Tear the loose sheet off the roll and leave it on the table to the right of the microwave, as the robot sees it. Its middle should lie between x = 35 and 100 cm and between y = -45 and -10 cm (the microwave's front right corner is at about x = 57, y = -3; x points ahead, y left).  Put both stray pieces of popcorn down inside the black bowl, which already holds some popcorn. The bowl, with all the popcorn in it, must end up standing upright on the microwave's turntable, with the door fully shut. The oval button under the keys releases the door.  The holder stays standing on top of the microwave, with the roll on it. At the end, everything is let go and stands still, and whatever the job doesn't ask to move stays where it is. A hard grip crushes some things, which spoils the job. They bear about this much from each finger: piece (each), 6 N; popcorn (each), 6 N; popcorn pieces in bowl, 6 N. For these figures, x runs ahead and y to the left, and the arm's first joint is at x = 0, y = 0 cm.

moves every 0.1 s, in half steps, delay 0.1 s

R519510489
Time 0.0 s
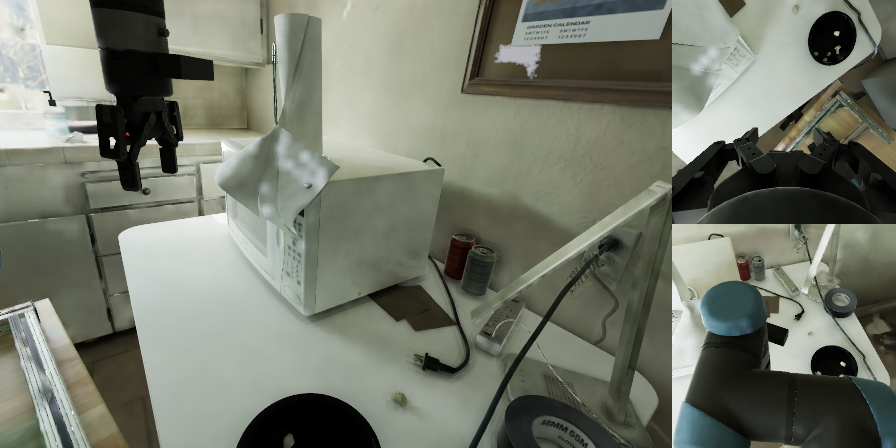C522 R438536363499600501494501400085

R538520478
R576540459
R608558439
R637574424
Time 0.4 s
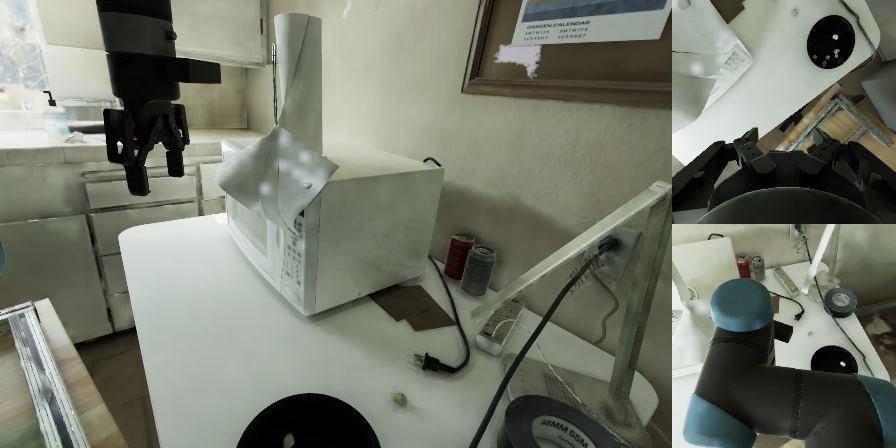C522 R444538360499600502494501400085

R657586414
R667598415
R672608418498498501500
R673620430498496501460
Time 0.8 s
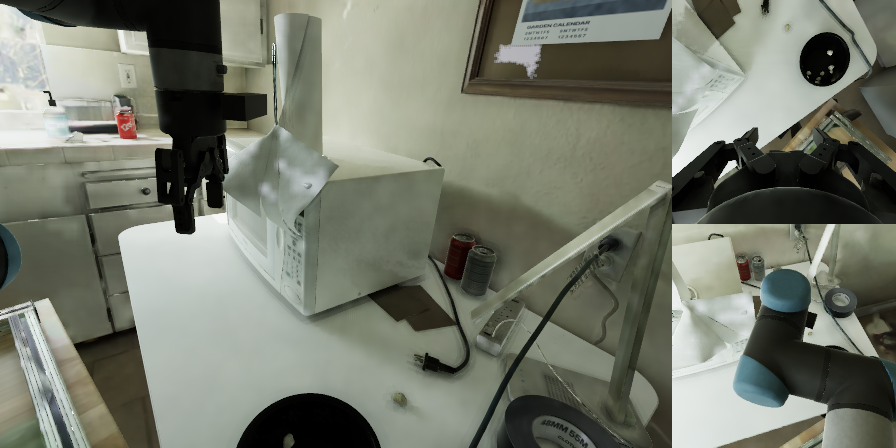C522 R464548351499600501494501400085

R674628442498494501460
R673636457500492500460
R672644470500492500490
R668650482499490498465
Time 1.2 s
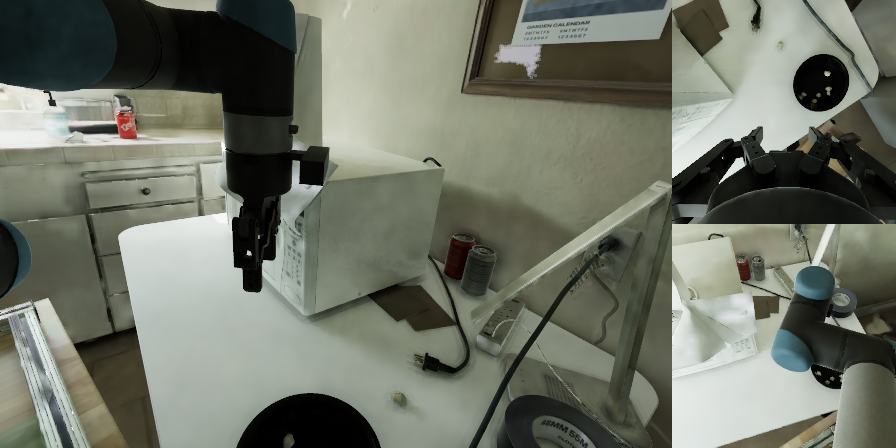C522 R485563344499600501497501400058

R665654492499490498479
R653646498497490500491
R638636501497490500491
R610612504498492501500
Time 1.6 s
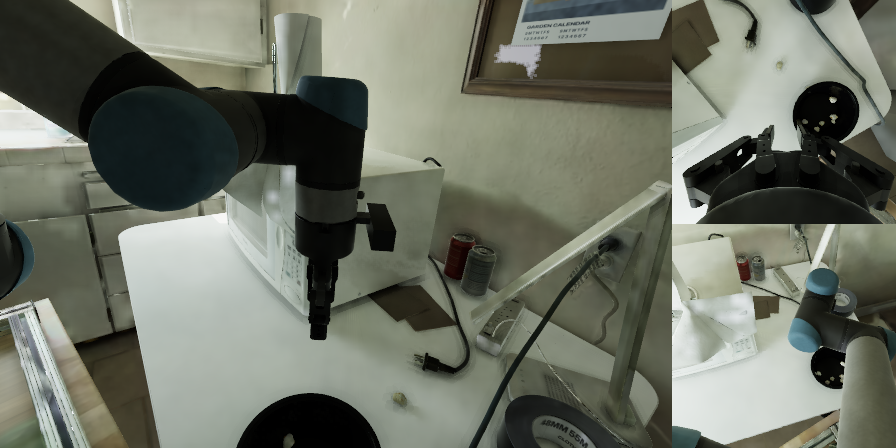C522 R502578343500600501500501400037

R588590504500494500500
R557562504
R534540503
R517524503
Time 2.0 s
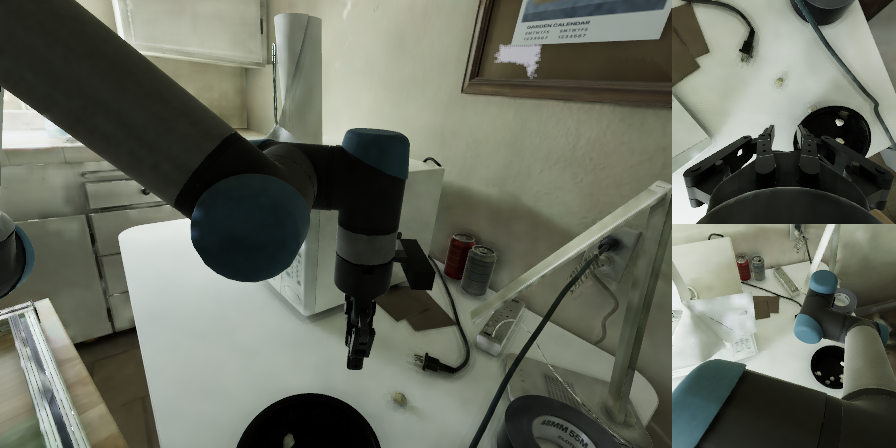C522 R514589343500600500502500400037

R507514503
R502508503
R501504502
hold
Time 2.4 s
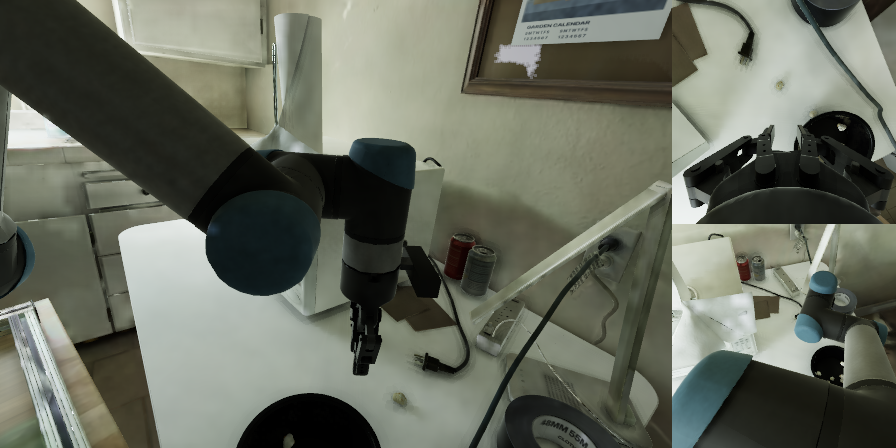C522 R516591344500600500503500400037

hold
hold
hold
hold
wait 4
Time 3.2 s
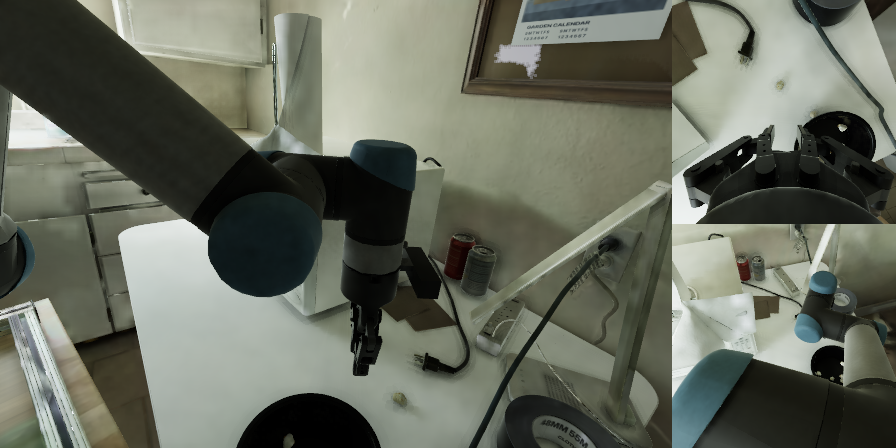C522 R516592344500600500503500400037

hold
hold
hold
hold
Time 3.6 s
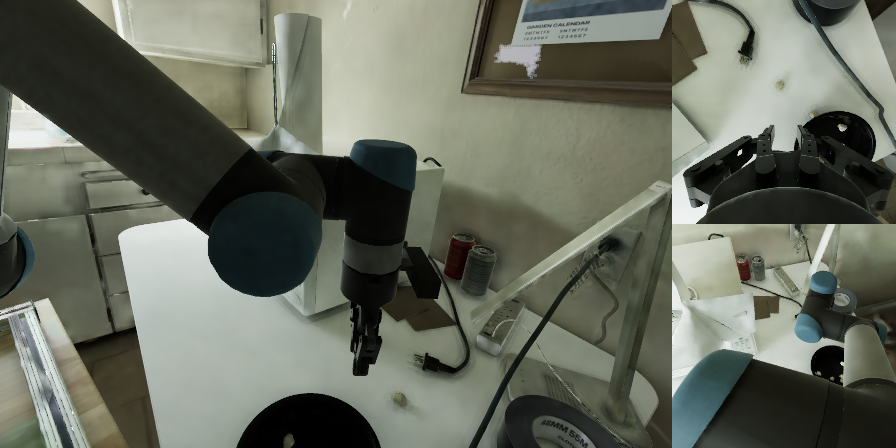C522 R515592344500600500503500400037

hold
hold
hold
hold
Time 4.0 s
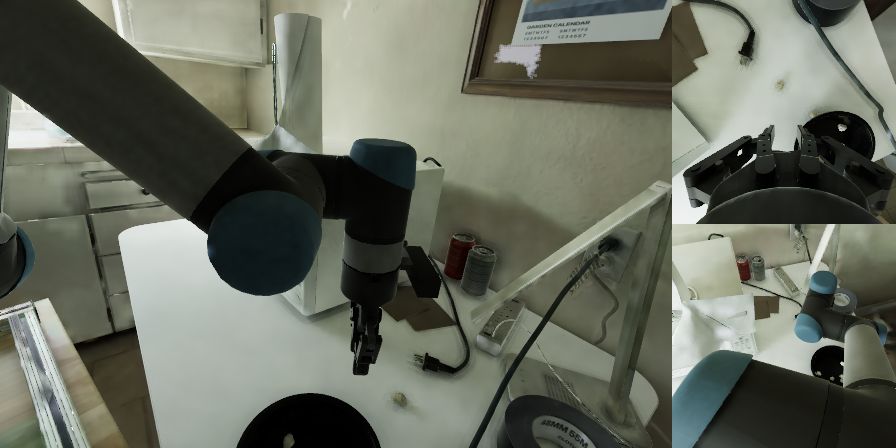C522 R516591344500600500503500400037

hold
R510508503500510500500
R521514505500522500500
R543528509498546501500
R564542514498566501500
R580556517498580501500
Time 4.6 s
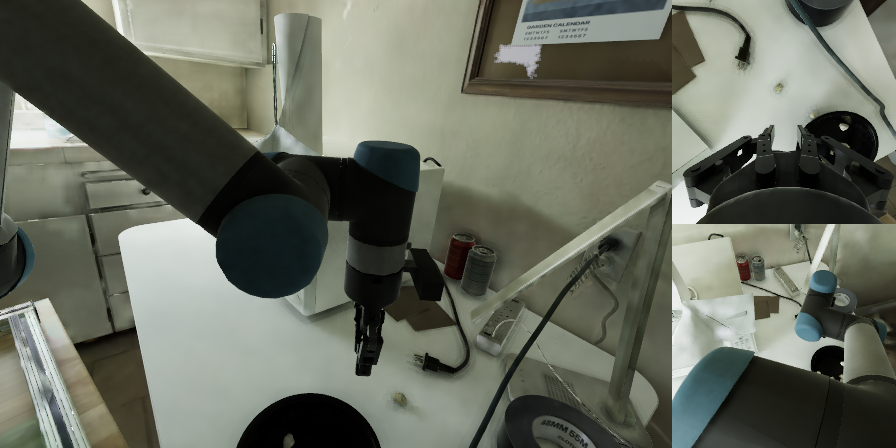C522 R518593344500600500491500400037

R591564519500590500500
R587574520500580500500
R580578517500568500500
R562578515500546500500
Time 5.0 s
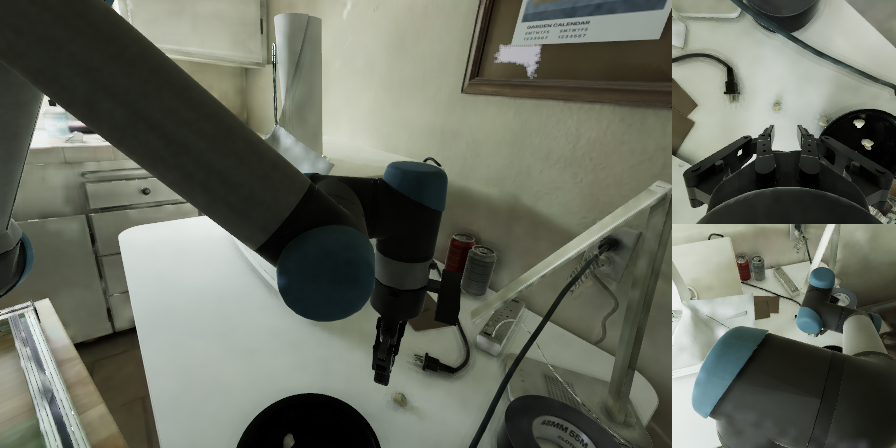C522 R528599346500600500461500408037

R547576511500528500500
R530558508500514500500
R519542506500506500500
R511526505
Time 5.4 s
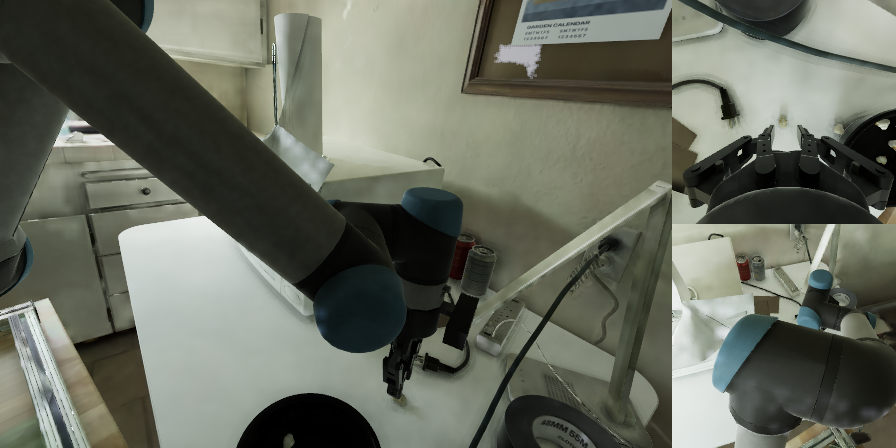C522 R534607347500600500448500415037

R507516503
R504512502
R501508502
R501508502
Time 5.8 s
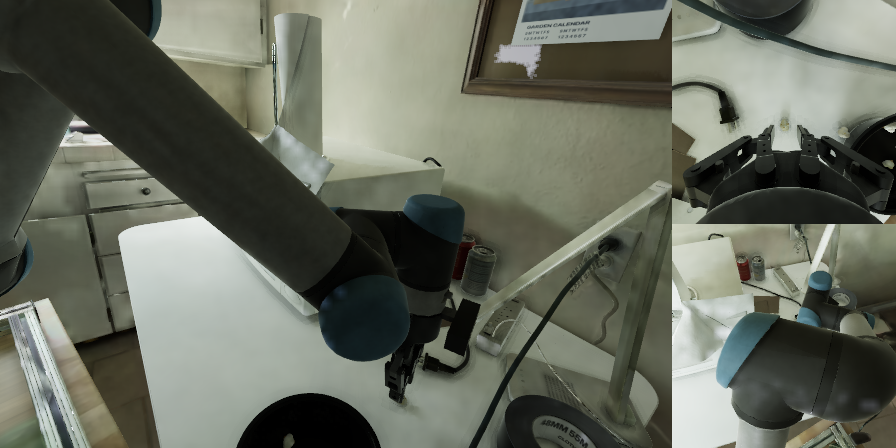C522 R535609348500600500447500415037

R501504502
hold
hold
hold
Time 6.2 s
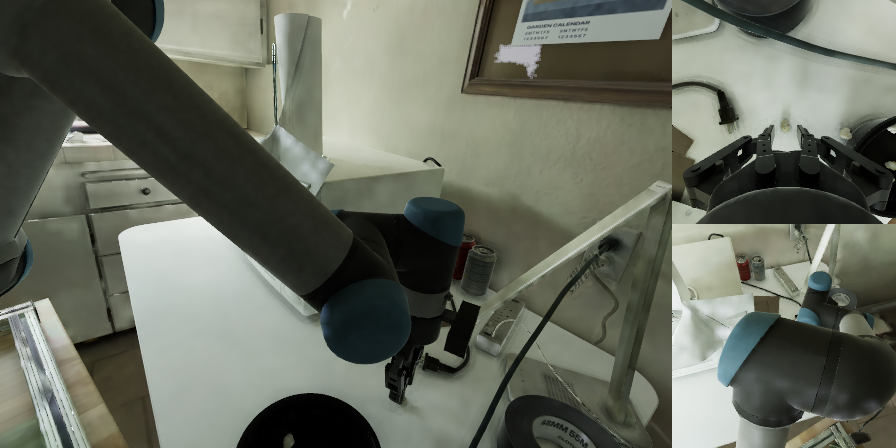C522 R535610348500600500447500415037

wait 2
R499512498
R500524500
R500536500
R500544500
R497536500
R497528500
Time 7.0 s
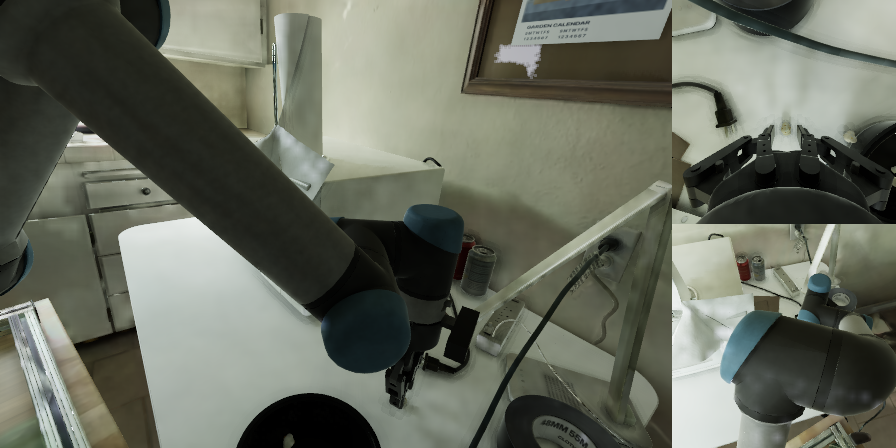C522 R535613348500600500447500415037

R497518500501502502481
R497510500501502502481
R497506500501502502481
R497504500
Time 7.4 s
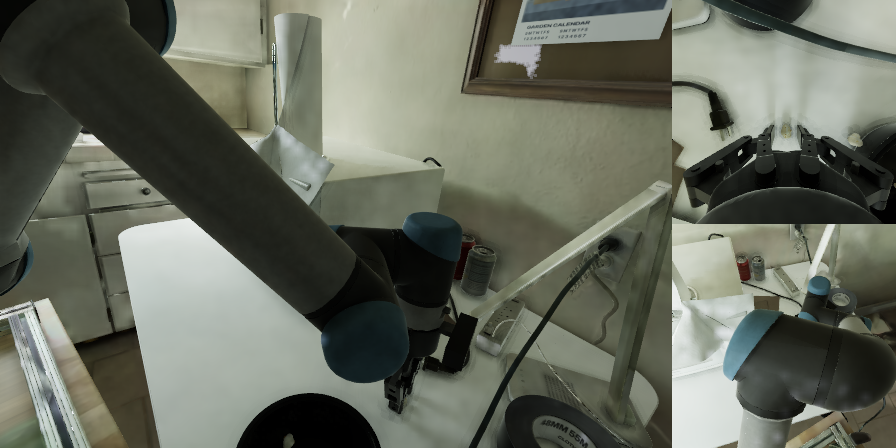C522 R535615348500600500447500415023

R497480500500500500495
R499458498
R484424484
R473394468
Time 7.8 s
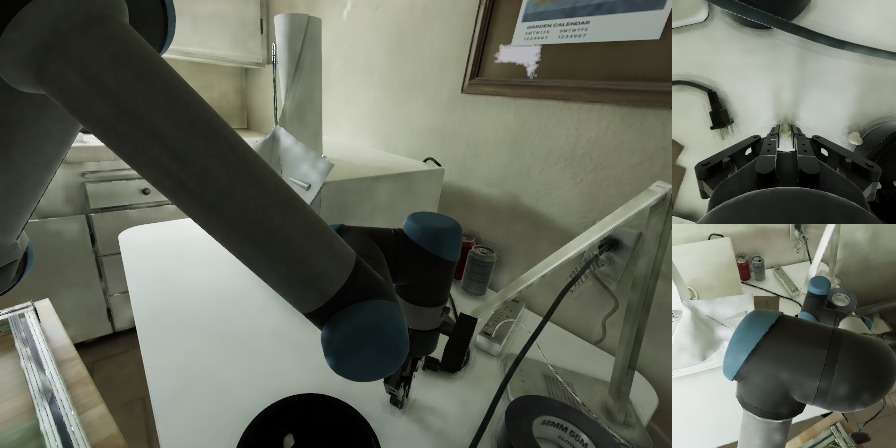C522 R535613348499600500447500415018

R453386447500496500500
R435388428500490500500
R422412416500468500500
R414432409499446498500
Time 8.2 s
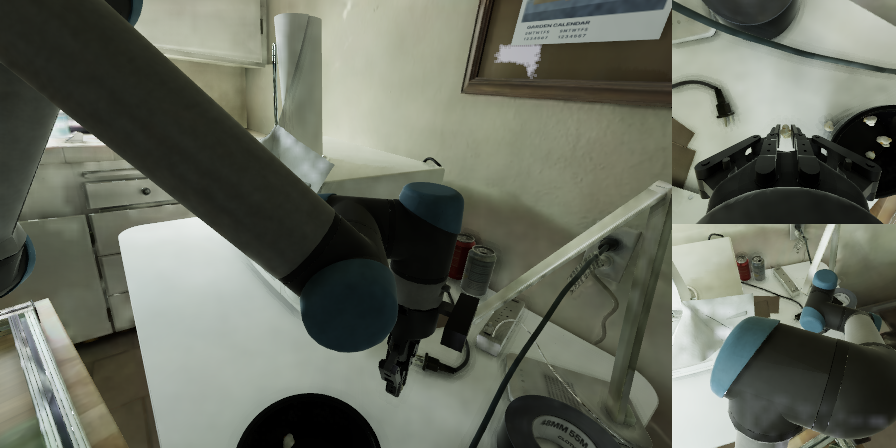C522 R530602343499600500448500415018

R414460412499422498500
R418482414499406498500
R421496419499396498500
R426504422499390498500
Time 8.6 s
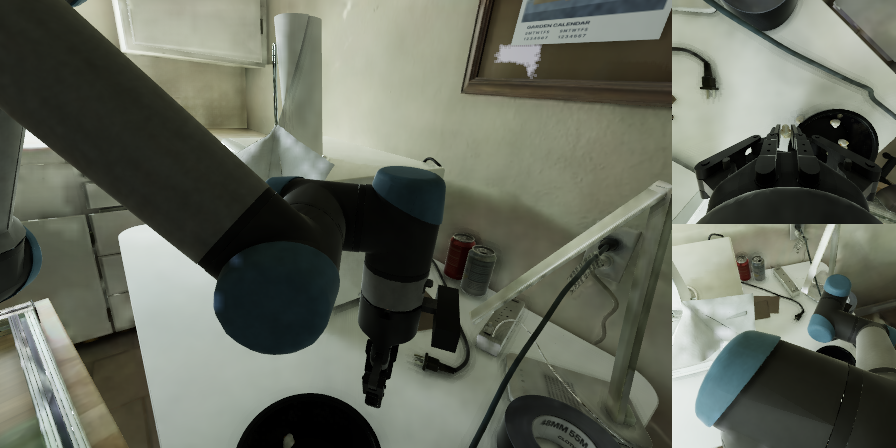C522 R520597332499600500474500404018

R433508429500398500500
R441508436500404500500
R454506449502424499500
R464504459500440497500
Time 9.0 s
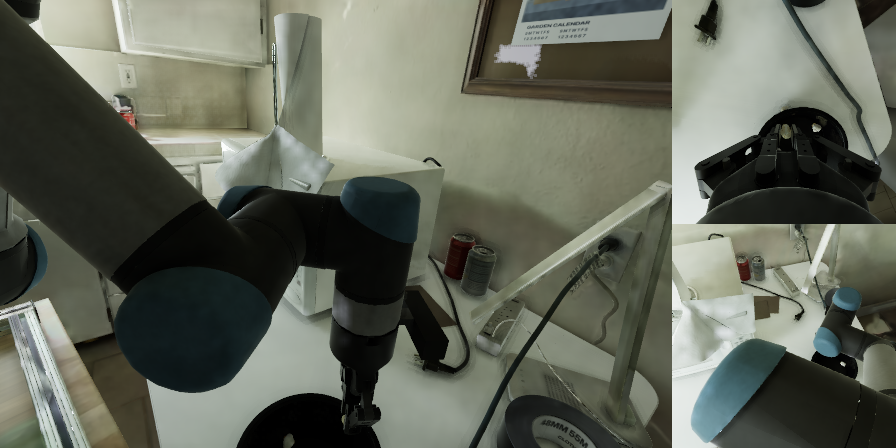C522 R512599324499600500516500401018

R476500473500460497500
R486496483499476498500
R493494490499486498500
R497494492499492498500
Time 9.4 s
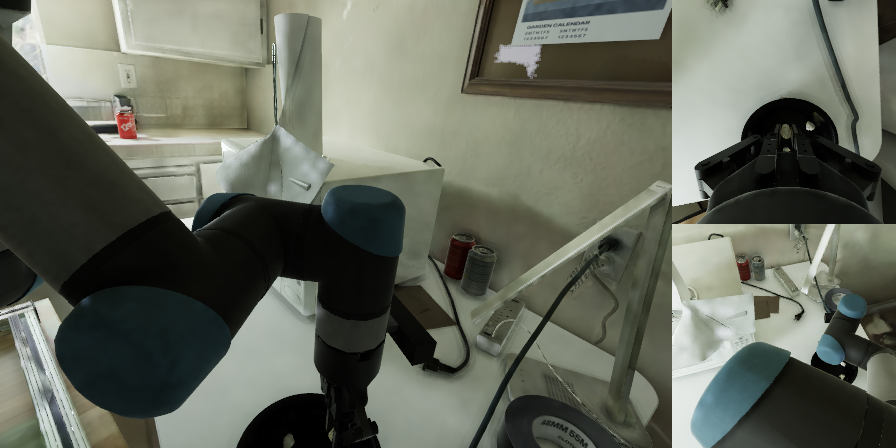C522 R508600321499600500535501406018

R499494496
R499492496
R500494497
R500494497
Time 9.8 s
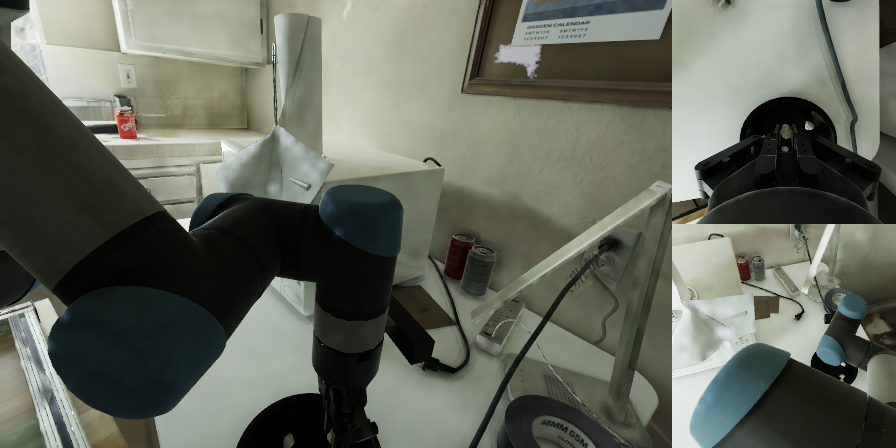C522 R508599320499600500538500407018

hold
hold
hold
hold
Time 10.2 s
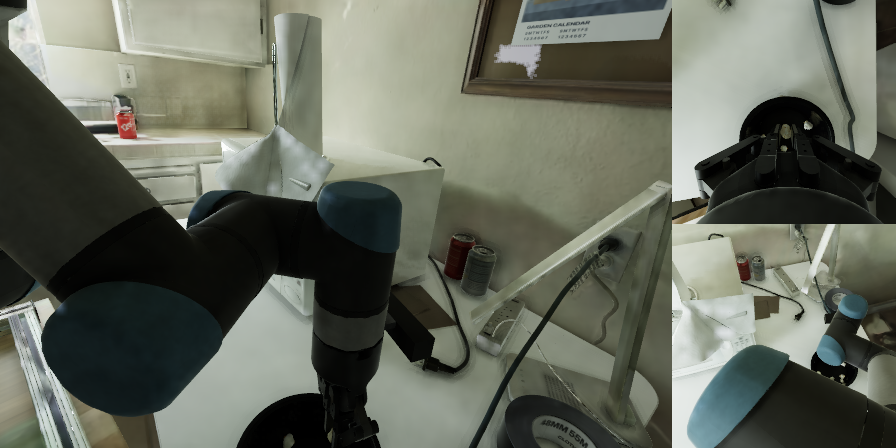C522 R508599320500600500538500407018

hold
R501518502
R501536502
R500560503
R500578503
R498578504
R498574504
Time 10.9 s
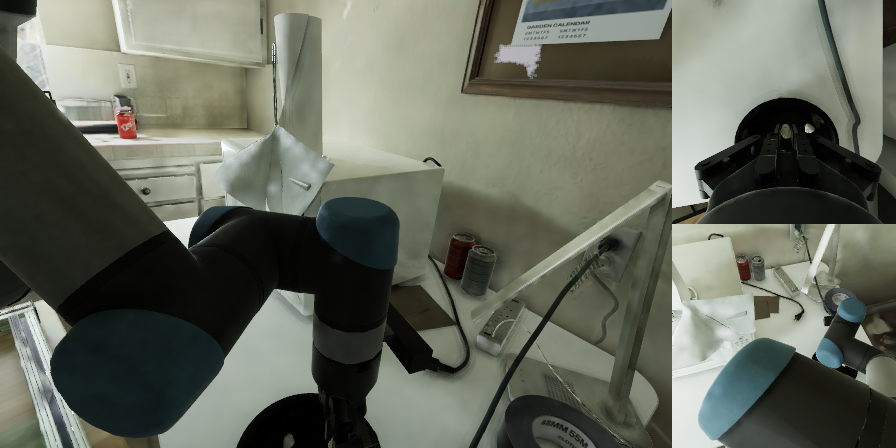C522 R508604320500600500538500407018

R497554502501500502514
R497538502501500502514
R497500502501500502514
R497468502501500502513
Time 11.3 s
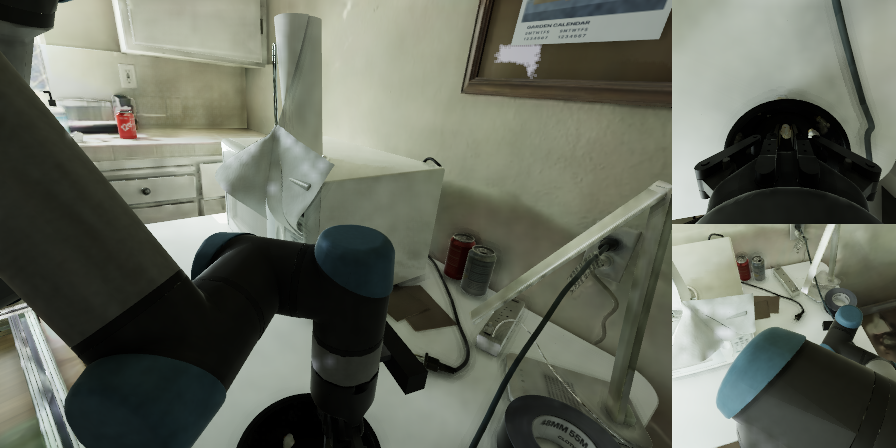C522 R508610320500600500538500407024

R506436508497500507500
R515412511495500511500
R544412525490498527506
R568420538483498541506
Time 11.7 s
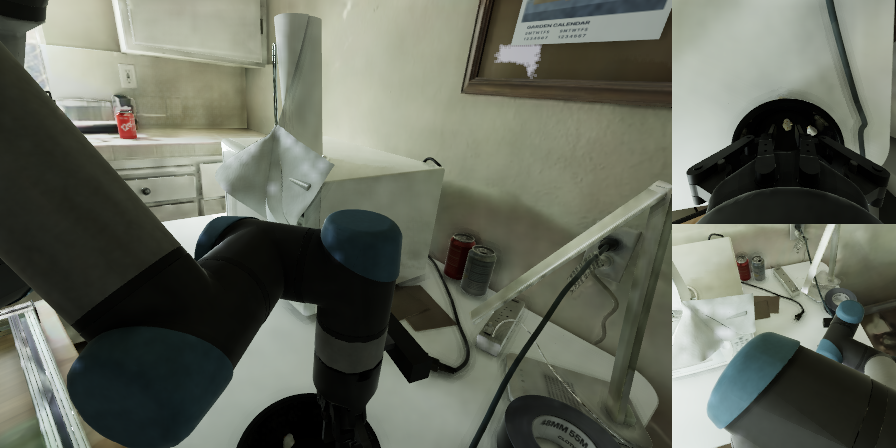C522 R509603320497600499538500407031

R589446547475494559506
R601472557469492571506
R594510554466488577500
R584538551463484580500
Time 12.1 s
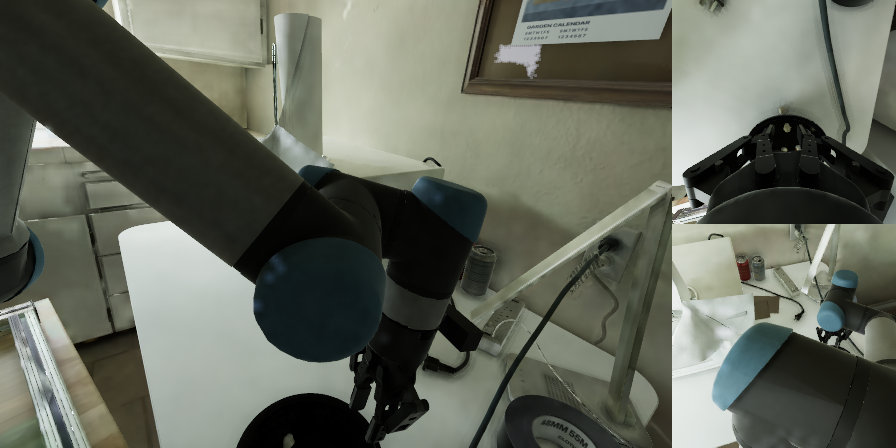C522 R520597325473596488540500408037

R550560533467486572500
R517572517469488563500
R491568501476492549500
R474562494482494537500
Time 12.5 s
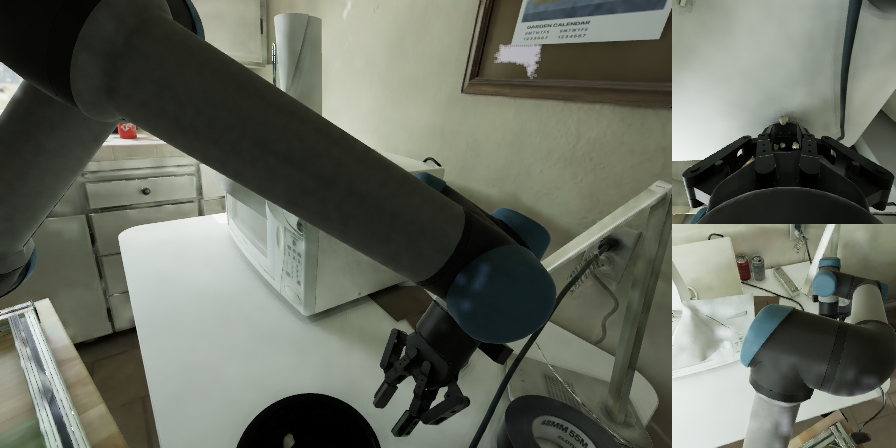C522 R526602329450583476544500410037

R475546493487496524500
R482530495493498515500
R489520498496500508500
R494512502
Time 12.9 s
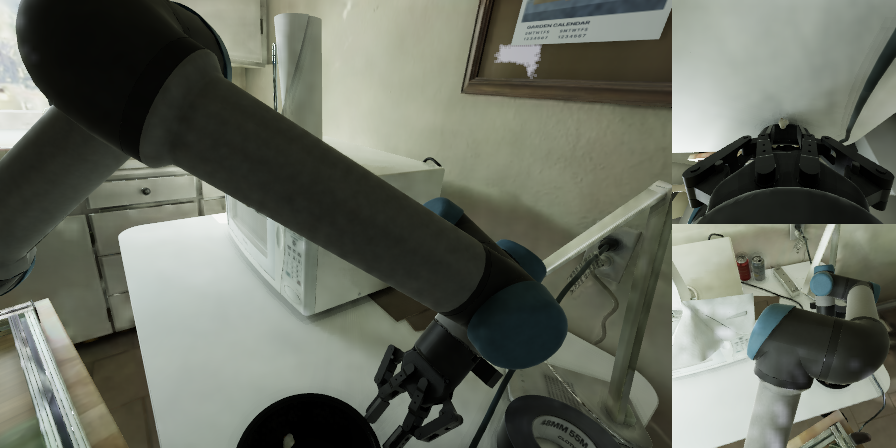C522 R523608327441575470546500411037

R497508502
R498508504
R500506503
R500504503
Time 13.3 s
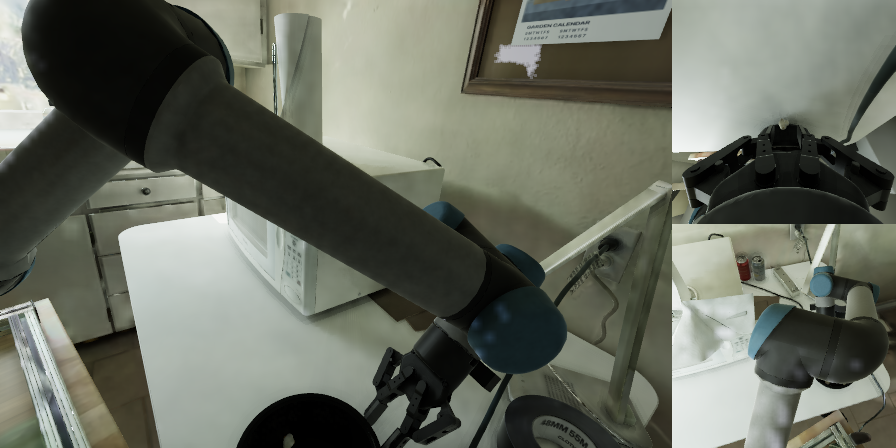C522 R523609327440574470546500411037

hold
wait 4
R493506497
R489512495
R484518494
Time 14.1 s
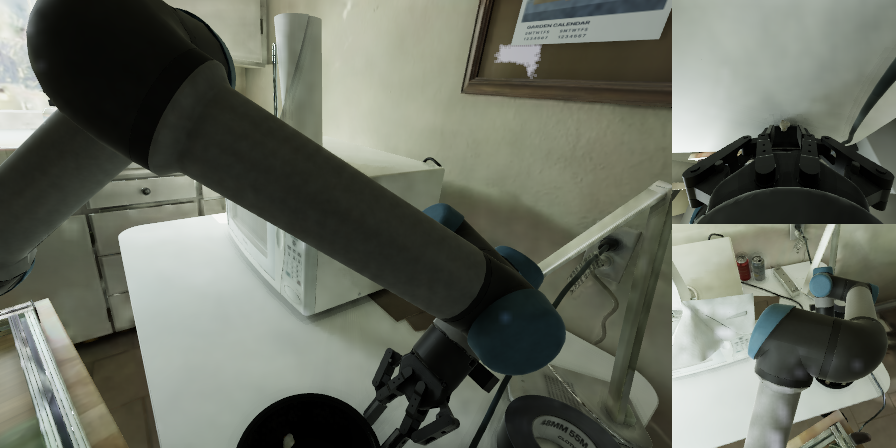C522 R522610328440574469546500411037

R480522492
R479522490
R479522490
R484514491
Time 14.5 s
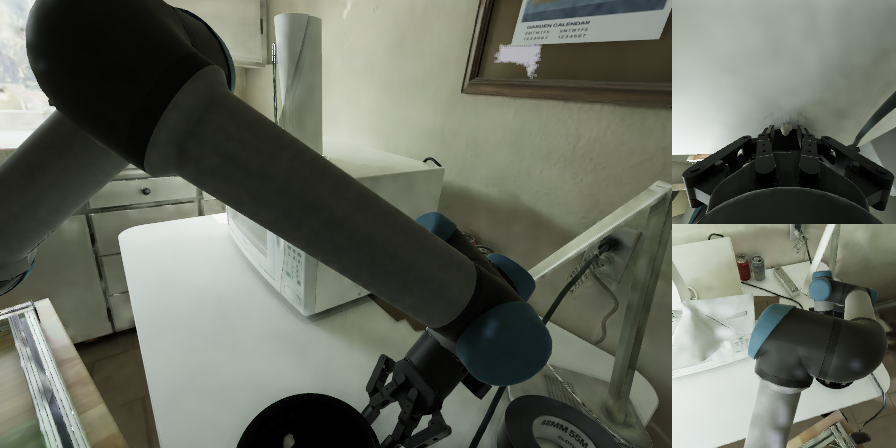C522 R520613327440574469546500411037

R490508492
R494500495502498499483
R498496494502498499483
R499494496502500499483
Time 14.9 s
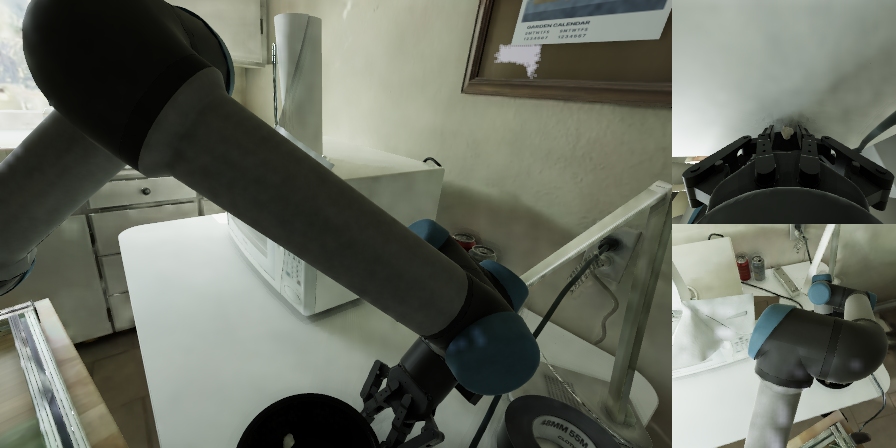C522 R518614327440574469546500411037

R500494497
R516480506500500497500
R530466515501500494500
R546442524506500488500
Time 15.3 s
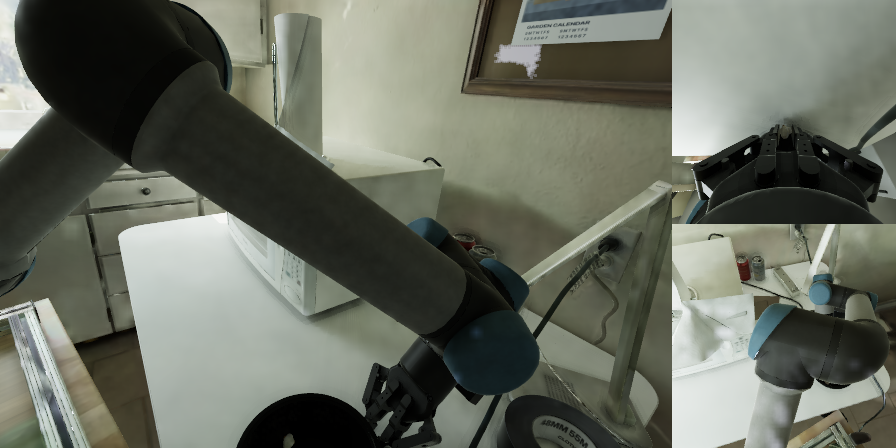C522 R519613326441574470546500411020

R556422531509500481500
R540404526519500465500
R521392517526500450500
R483404497531500439500
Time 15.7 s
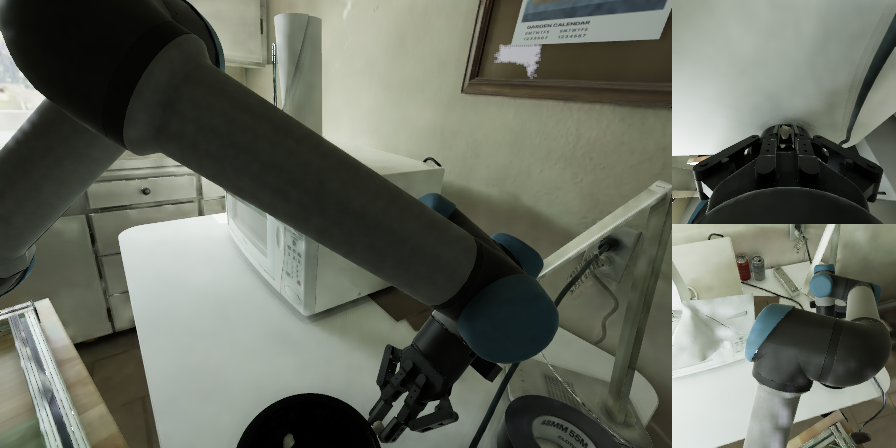C522 R524605329446580473546500411020

R450422477533500433500
R412458454535500432500
R384490439533500433500
R376510435531500439500
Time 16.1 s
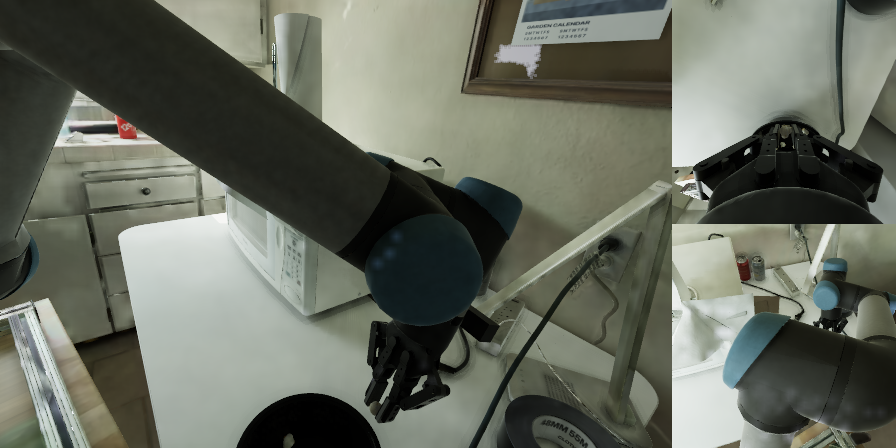C522 R518595325473595487546501411020

R376522435527500447500
R394524447522500458500
R417522458516500467500
R444516473510500479500
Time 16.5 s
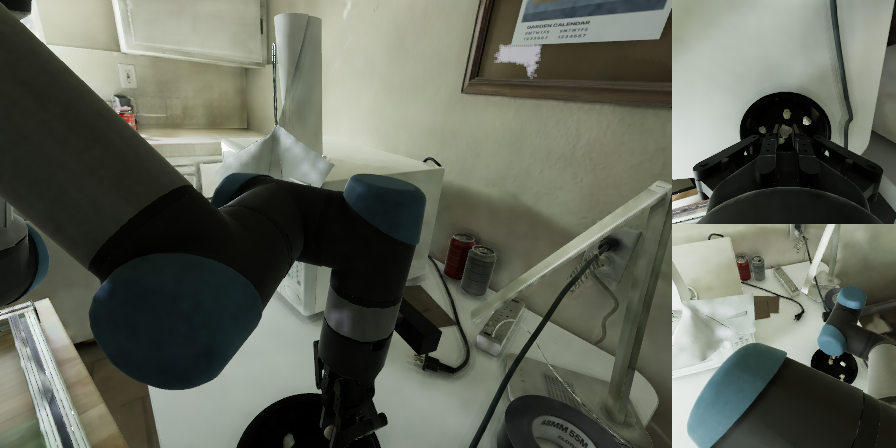C522 R505597318492600497546500411020

R467510484506500488500
R483506493503500493500
R492504499
hold
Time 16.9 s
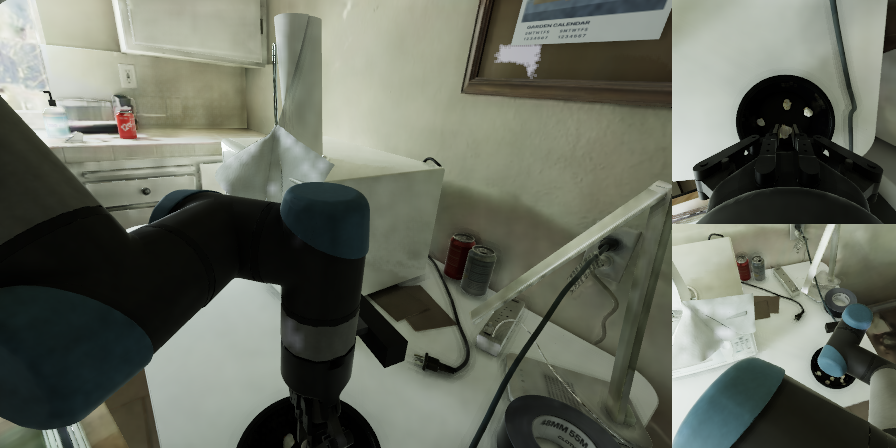C522 R500598316500600500546500411020

hold
hold
hold
hold
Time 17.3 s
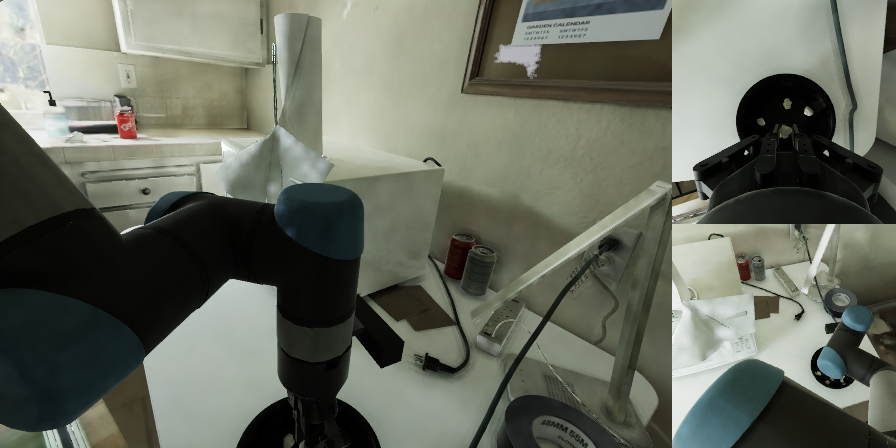C522 R499599316500600500546500411020

R503518500
R503534500
R503556500
R501576502
R498576501
R498570501
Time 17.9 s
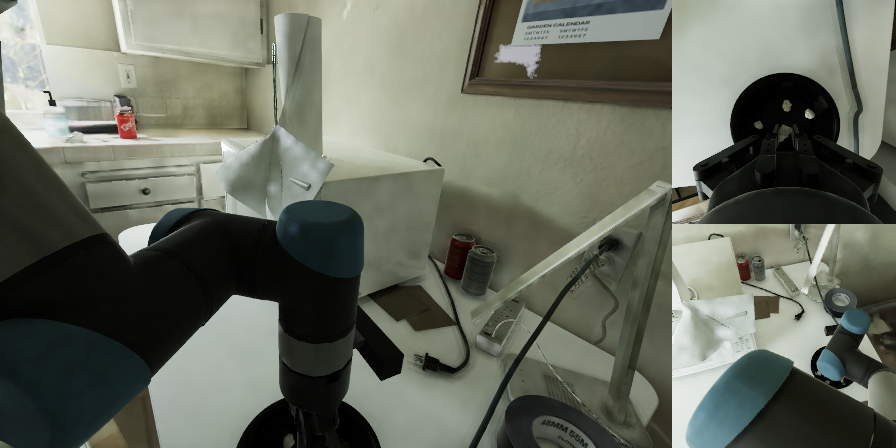C522 R500605316500600500546500411020

R498552501501500502511
R498534501501500502511
R498498501501500502511
R498466501501500502511
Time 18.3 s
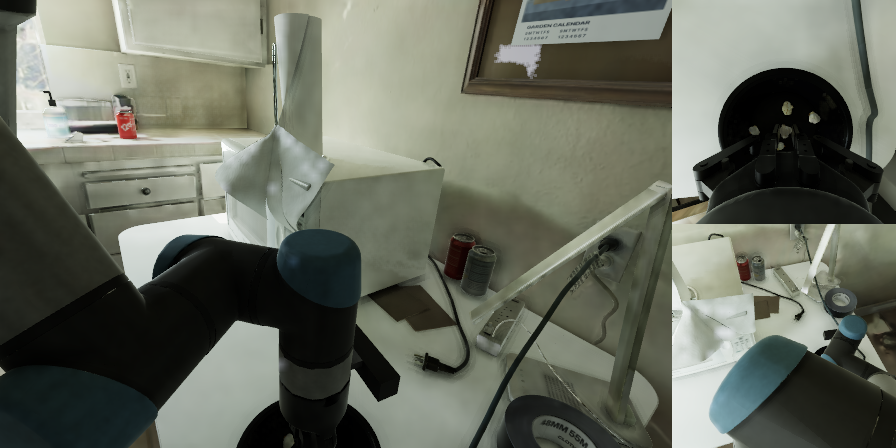C522 R500610316500600500546500411026

R498424511502500496500
R499390520502502489500
R495370552508504470500
R490362580511506453500
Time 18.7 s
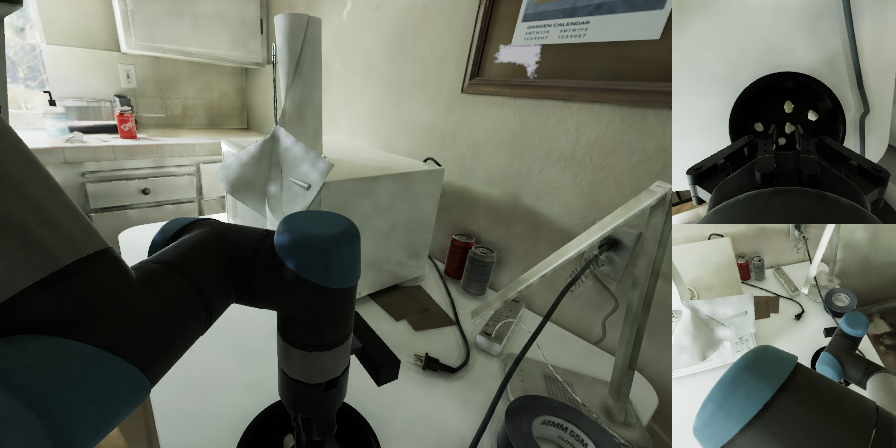C522 R500601317503600501546500411031

R474372620516508432519
R458384649520510417519
R445404665523510411519
R434422671523510408519
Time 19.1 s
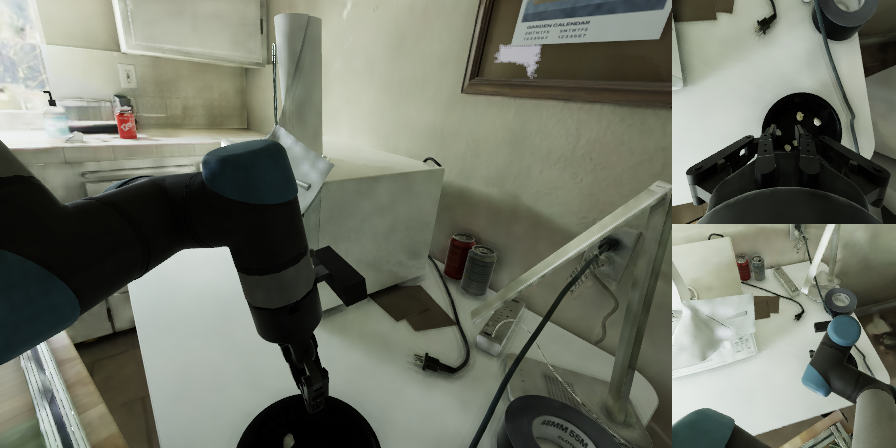C522 R497587331531595507541493409045

R429436667524510412505
R426444659522510416500
R427450651521508422500
R427454644520508425500
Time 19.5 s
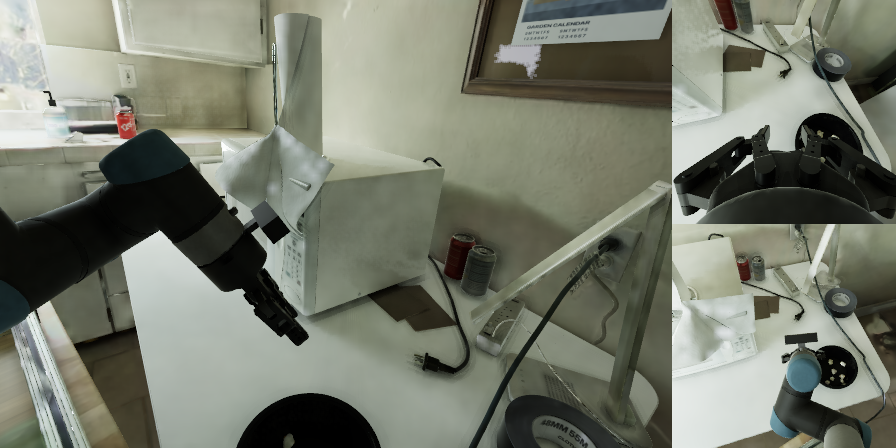C522 R491580349560579512534488407050

R428458641522508426500
R426458642522508426500
R419458649522510423500
R412456657523510421500
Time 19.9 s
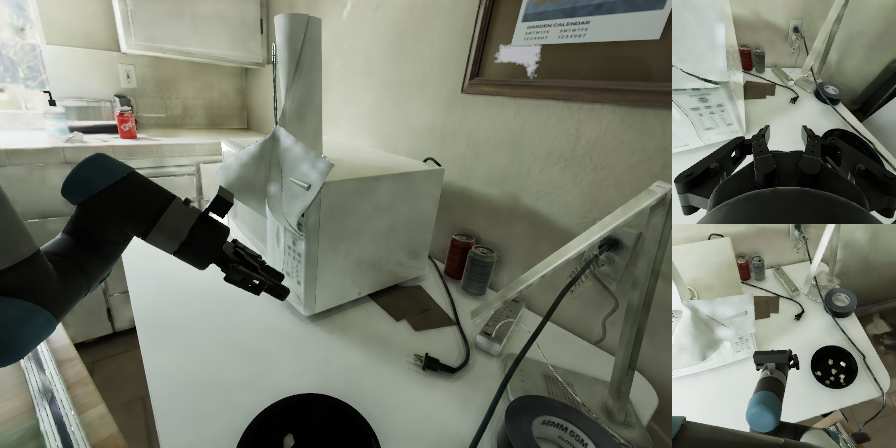C522 R482574368584552515526485405050

R398456662523510421500
R389458666524510422500
R378462661522508431500
R372466655521508439500
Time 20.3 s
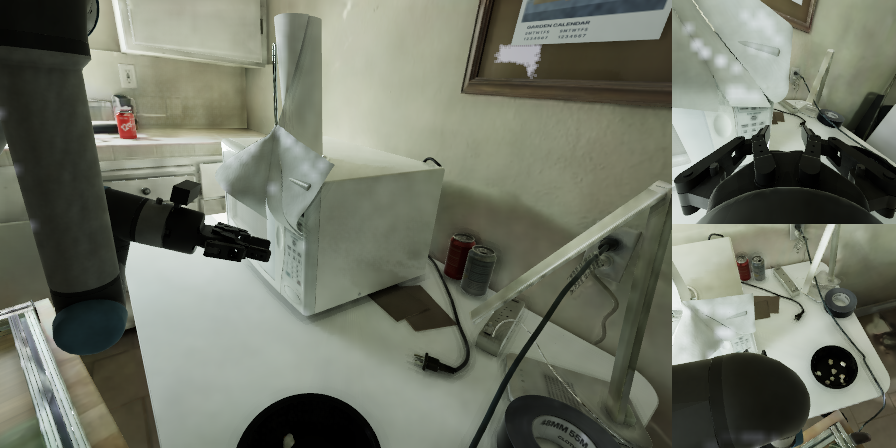C522 R473569386596524514518485403050

R398478616515504458500
R426488576510504473500
R454498542505502487500
R476502522503500493500
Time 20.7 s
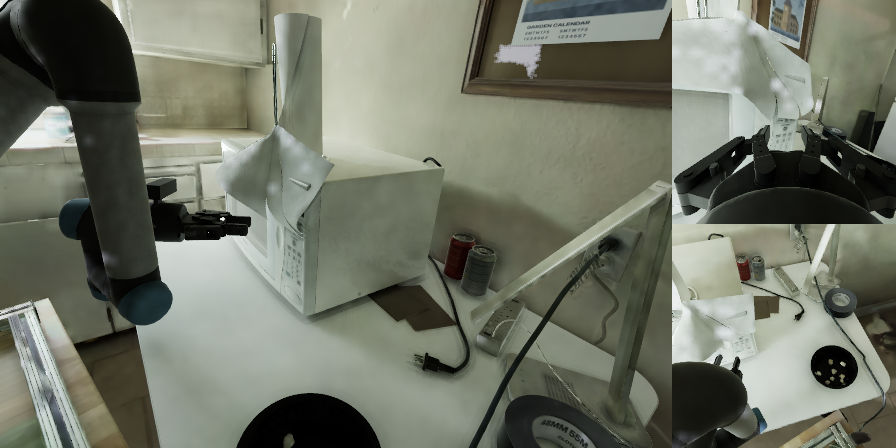C522 R460565401599502513513488401050

R488502511
R495504506
R498502504
hold
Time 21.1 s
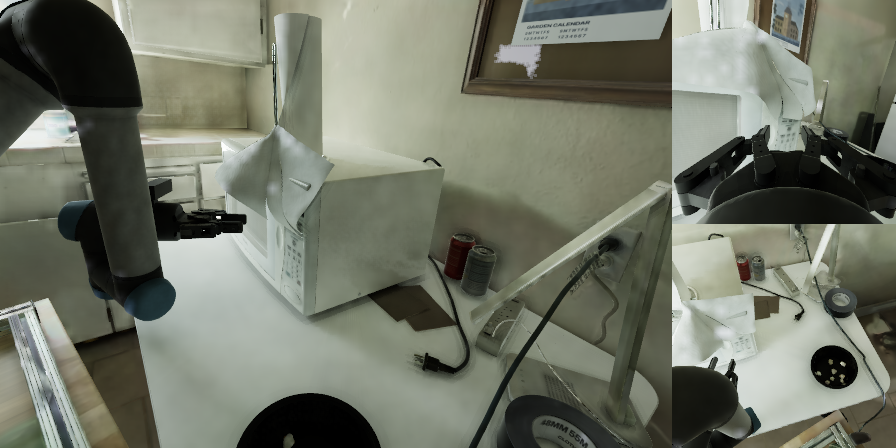C522 R458565403599500513513489401050

hold
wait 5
R493486515504500499500
R485470535509498496500
R489454547513496494500
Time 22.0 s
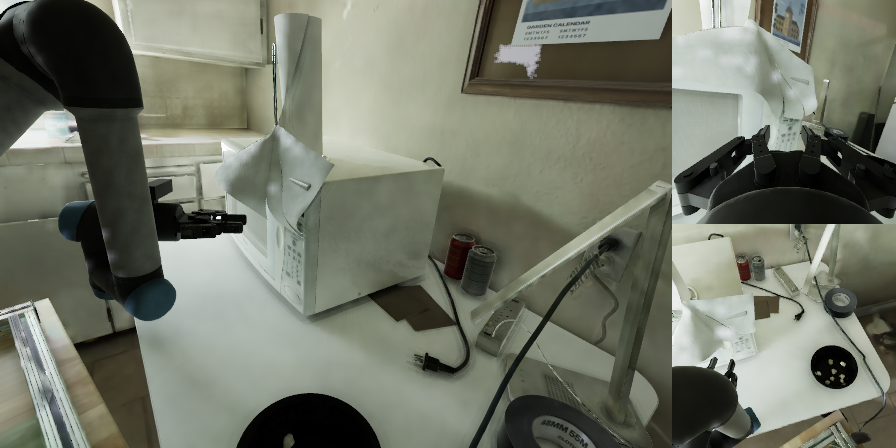C522 R458565404599500513513489401050

R496442554514494492500
R513440547513496494500
R528442537508496494500
R526456523505498497460
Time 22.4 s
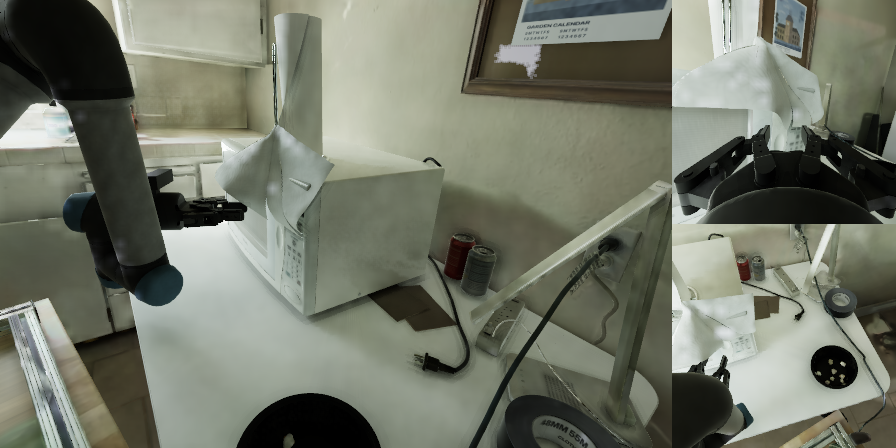C522 R458559409599497515515493401050

R522468514503498498460
R512480506502500499460
R507486503
R504490502502500499464
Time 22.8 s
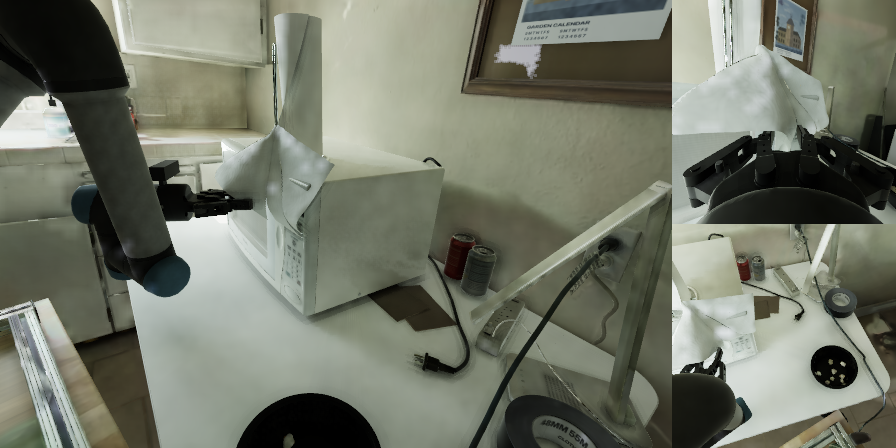C522 R461556411599497515515493401029

R501492502502500499478
R493502490495500503490
R482512478490500510490
R478520462479498515492
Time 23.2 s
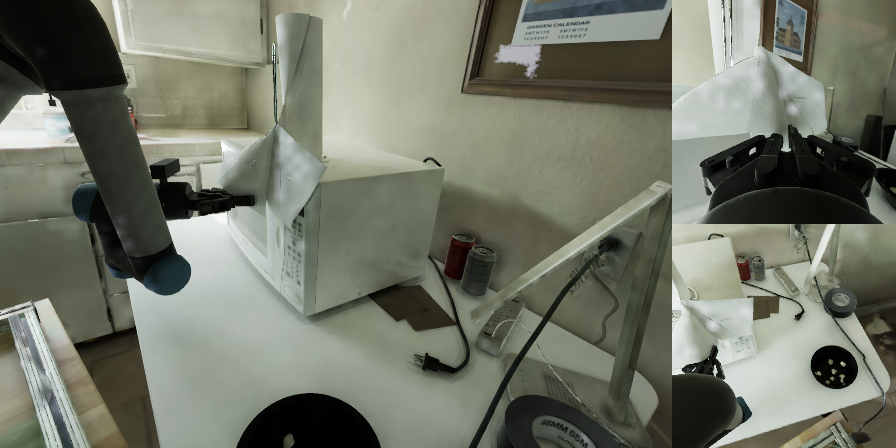C522 R461555411599497515515493401008

R475526447471498518492
R496518425460492516492
R517508405450488513492
R543498387441484510492
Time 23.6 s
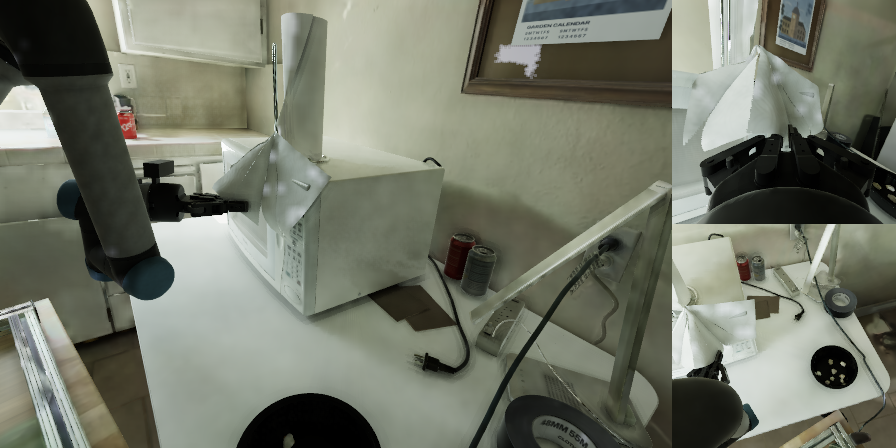C522 R459557404598506517518481403008

R563490373437480508492
R582490362437480505492
R594490356440480505492
R607490352446482503492
